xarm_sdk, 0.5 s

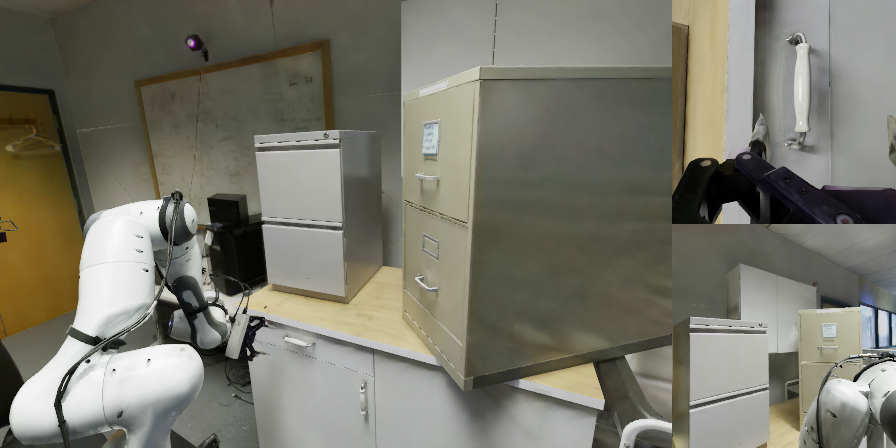R 579 239 -49, 78 -36 -51, -55 -3 -83, 91. Camera -175 -544 633, 81 53 -24, 53 -84 -5
arm.set_servo_cartesian([579.0, 238.5, -49.1, -121.4, -12.8, -106.7])
arm.set_gripper_position(850)

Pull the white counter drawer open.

arm.set_servo_cartesian([611.0, 222.5, -66.3, -121.1, -12.9, -107.1])
arm.set_gripper_position(347)
